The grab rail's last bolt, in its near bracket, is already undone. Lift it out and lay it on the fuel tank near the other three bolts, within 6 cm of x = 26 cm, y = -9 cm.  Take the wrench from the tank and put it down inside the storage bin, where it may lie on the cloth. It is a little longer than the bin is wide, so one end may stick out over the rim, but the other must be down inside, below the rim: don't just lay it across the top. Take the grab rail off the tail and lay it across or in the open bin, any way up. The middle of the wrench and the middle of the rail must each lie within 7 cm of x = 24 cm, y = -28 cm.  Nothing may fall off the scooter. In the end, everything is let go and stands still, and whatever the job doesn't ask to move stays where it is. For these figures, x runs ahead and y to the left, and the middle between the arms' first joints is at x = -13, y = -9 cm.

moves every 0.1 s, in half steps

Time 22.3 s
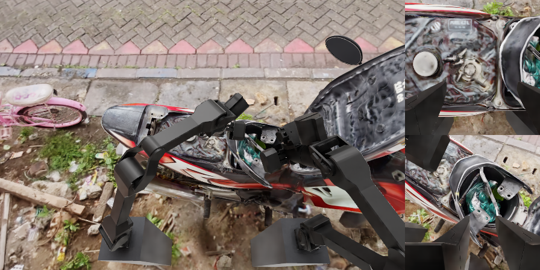C560 R553666335475580555591501541026 L507687363503592540599502487074

hold
hold
hold
hold
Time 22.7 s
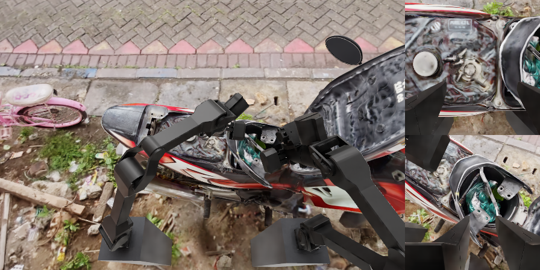C560 R553666335475580555591501541026 L507687363503592540599502487074

hold
hold
hold
hold
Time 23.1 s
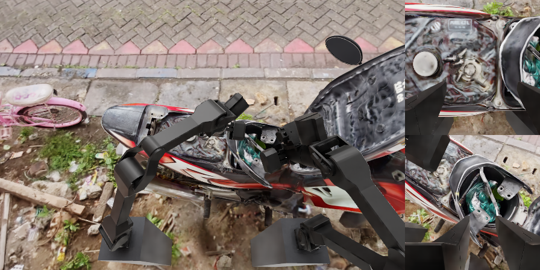C560 R553666335475580555591501541026 L507687363503592540599502487074

hold
hold
hold
hold
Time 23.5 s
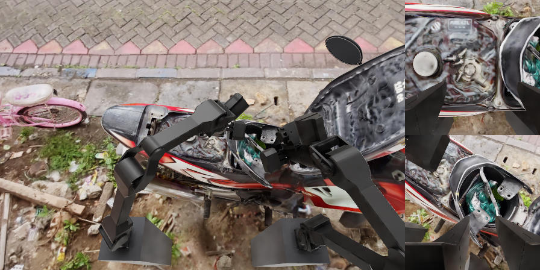C560 R553666335475580555591501541026 L507687363503592540599502487074

done
